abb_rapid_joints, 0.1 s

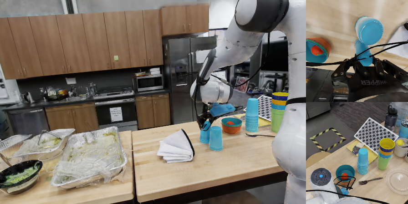R joints 10 8 -15 -137 18 160 -28, 560 -60 94, 26 3 -96, -12 99 0, 54. Camera -206 426 506, 94 -23 -26, -26 -96 -10
MoveAbsJ [9.7,8.3,-15.4,-137.2,17.6,159.6,-28.1], vmax, fine, tool0;
g_MoveTo 54.4;

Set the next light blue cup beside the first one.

g_MoveTo 21.7;
